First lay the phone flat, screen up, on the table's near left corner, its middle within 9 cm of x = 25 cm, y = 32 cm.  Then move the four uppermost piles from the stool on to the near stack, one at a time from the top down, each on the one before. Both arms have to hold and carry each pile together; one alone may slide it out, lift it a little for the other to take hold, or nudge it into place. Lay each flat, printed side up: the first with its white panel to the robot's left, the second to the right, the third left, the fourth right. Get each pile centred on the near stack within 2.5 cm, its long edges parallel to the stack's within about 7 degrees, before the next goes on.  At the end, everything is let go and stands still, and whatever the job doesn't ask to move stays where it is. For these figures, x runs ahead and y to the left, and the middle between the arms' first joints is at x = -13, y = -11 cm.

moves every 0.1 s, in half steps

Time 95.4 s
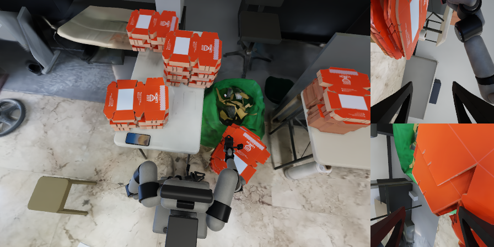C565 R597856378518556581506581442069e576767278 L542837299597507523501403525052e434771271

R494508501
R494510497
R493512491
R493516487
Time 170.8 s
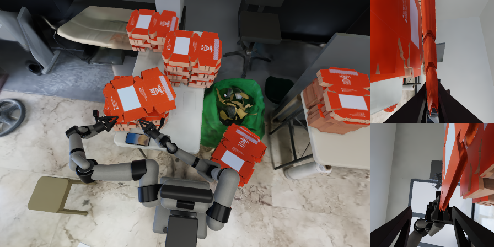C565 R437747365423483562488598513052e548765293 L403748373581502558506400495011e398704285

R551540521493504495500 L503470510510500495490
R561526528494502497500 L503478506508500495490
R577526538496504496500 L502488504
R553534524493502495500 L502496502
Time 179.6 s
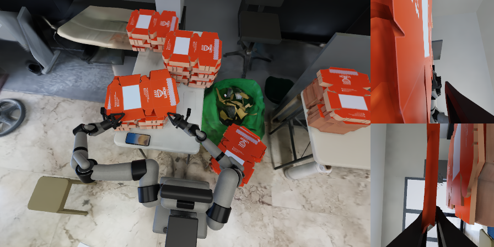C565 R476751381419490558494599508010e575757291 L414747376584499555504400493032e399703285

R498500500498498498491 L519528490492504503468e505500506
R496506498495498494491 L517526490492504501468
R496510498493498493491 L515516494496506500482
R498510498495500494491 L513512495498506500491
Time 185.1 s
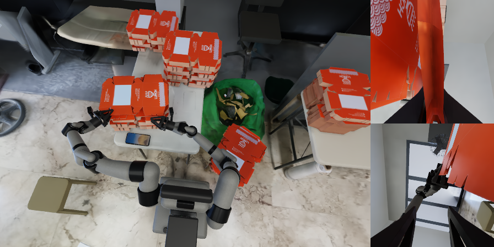C565 R452745367404487525491598515041e565753301 L394747384568512572506401511010e404705295

hold
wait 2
L500500502503500506491
L500498504505500510491
R500502500 L499498506507502513491
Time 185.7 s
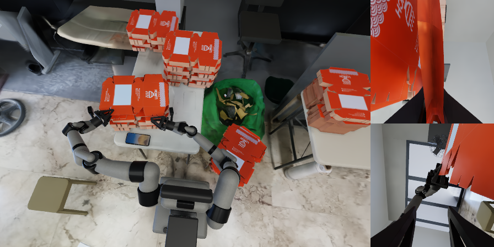C565 R452745367404487526491598515041e565753301 L395747384568513572509401509010e404703294

R500504500502500498500 L497498506508502515491
L498508504504502518517
L500520502502502520517
L500530498501502524530
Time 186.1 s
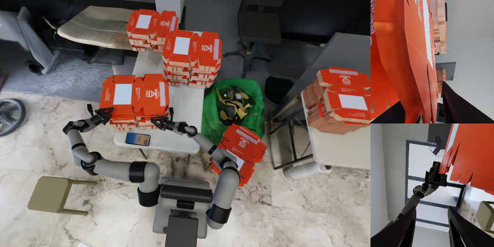C565 R452745367404488526491598515041e565753301 L395747386568515572519402503029e403701292

L504540496497502525517
L496542496497500525514
L490546499499500524507
L478538502496500519500
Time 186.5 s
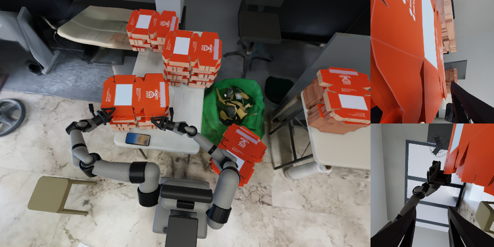C565 R452746367404488526492598515041e565753301 L396751386566521572530404501048e403700291

L472532503493500511500
L470524503494498505500
L474528499492498505500
L477530496492498505500
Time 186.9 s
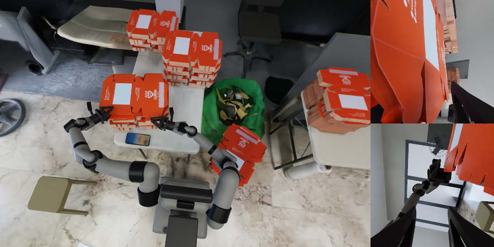C565 R452746367404488526492598516041e565753301 L392751388567523571532405500048e404703295

L480526498494498505500
L479526496492498505500
L477526496493498507500
L477526496493498507500
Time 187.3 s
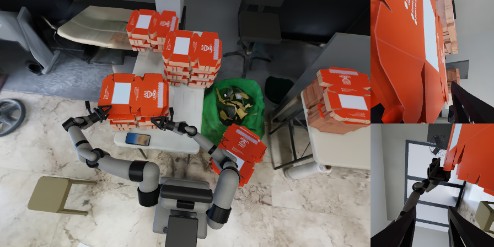C565 R452746367404488526492598516041e565753301 L389750390567522571532405500048e405707299

L483528494492498505500
L489530493492498503500
L491530491492498505500
L493526491492498505500
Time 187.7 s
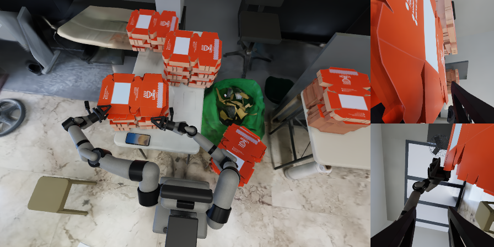C565 R452746367404488526492598516041e565753302 L389751390567522571531405500048e406708300

L491526491493498507500
L489522495495498507500
L491518495496500504500
L495514494
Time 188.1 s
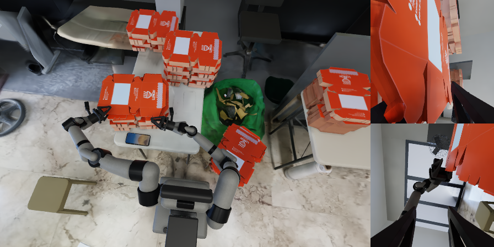C565 R452746367404488526492598516041e565753302 L388753389566525571534406502048e406709300

L500508496
L500504498
hold
hold
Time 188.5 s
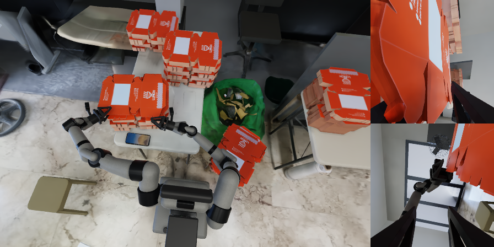C565 R452746367404488526492598516041e565753302 L388754389566526571534406503048e406709300

hold
L506500499497500510506
L516498500494502519506
L516486502494504523510
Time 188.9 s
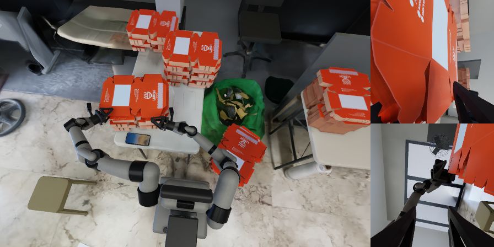C565 R452746367404488526492598516041e565753302 L389756388564535569542409507056e405705297

L515474508496504523507
L517484506494504523510
L521488506494504521507
L523488508496504521510
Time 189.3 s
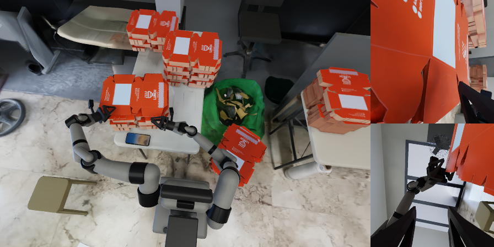C565 R452746367404488526492598516041e565753302 L392755388559548565556418511069e404698293

L523488508496504523506
L507488493499502512500
L490486479
L476492464
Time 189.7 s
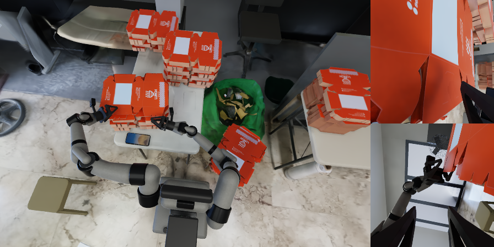C565 R452746367404488526492598516041e565753302 L394753386557553563561422510074e404694290

L470500461
L474502467
L485502477
L490500481
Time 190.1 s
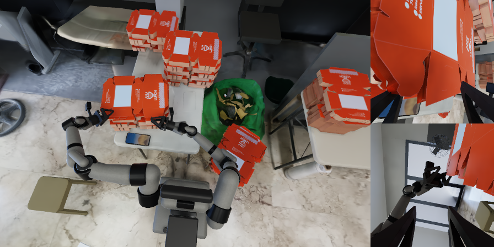C565 R452746367404488526492598516041e565753302 L390753381556553564561422511074e403691286

L488504481
L486504481
L488504483
L488502485
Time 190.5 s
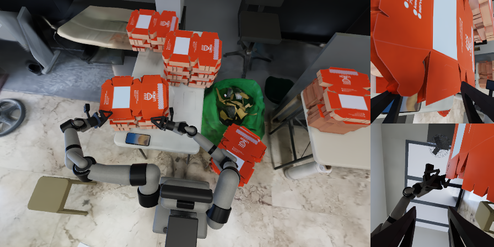C565 R452746367404488526492598516041e565753302 L388753378556553564561422511074e402690284

L488504485
L488504485
L491504489
L495504492
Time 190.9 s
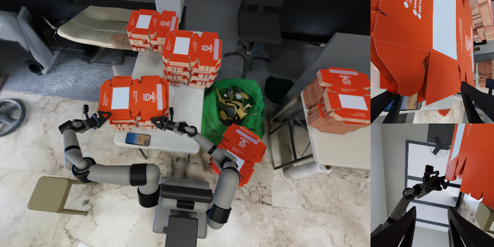C565 R452746367404488526492598516041e565753302 L387753376556553564561422511074e402690284

L498504496
L496504496
L496504496
hold
L501502506
L504502514
L507500525
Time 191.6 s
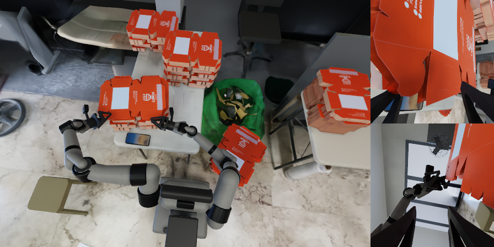C565 R452746367404488526492598516041e565753302 L386754377555554564562423511074e402690284

L512498535
L518498534
L519500530
L515498523
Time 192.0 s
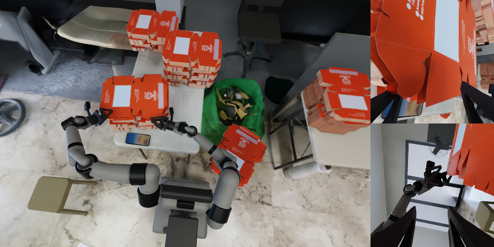C565 R452746367404488526492598516041e565753302 L388754382555554564562423511074e403693288

L510496517
L505498506
L502498500
L499498492
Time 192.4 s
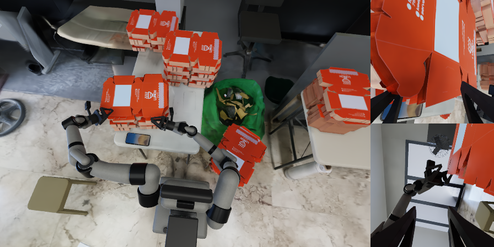C565 R452746367404488526492598516041e565753302 L388754382556553564562422511074e403694289

L492498485
L483500478
L479502474
L484502480
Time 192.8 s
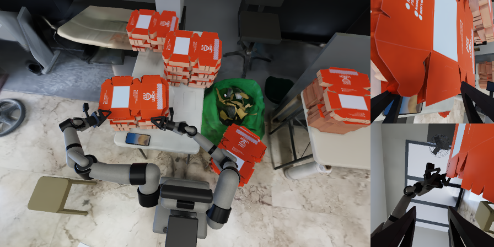C565 R452746367404488526492598516041e565753302 L386754379556553564561422511074e403692287

L488502483
L493500487
L491500487
L489502487
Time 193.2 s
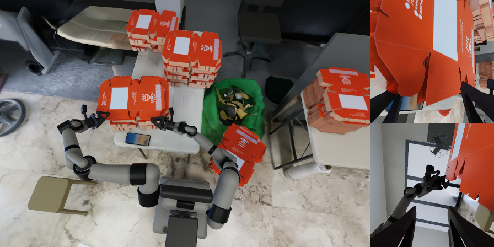C565 R452746367404488526492598516041e565753302 L384753376556552564561422511074e402691285

L491504487
L491502487
L493502489
L493502493
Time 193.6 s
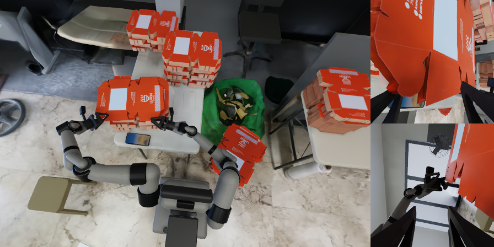C565 R452746367404488526492598516041e565753302 L383754374556553564561422511074e402691284

L498502498
hold
hold
R505498510501500494500 L505500506
R510496519503498488500 L507500509
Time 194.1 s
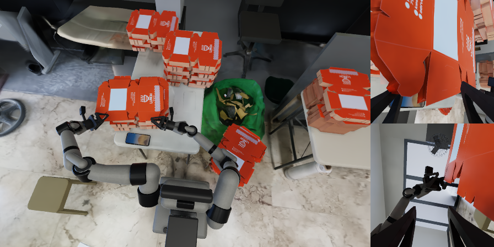C565 R452746367404489525493598516041e565752302 L383754374556553564561422511074e402691284

R518494534508494477500 L514500521
R523490546509494473500 L521496530
R524486552511494471500 L528490537
R519488548511490469500 L530488539
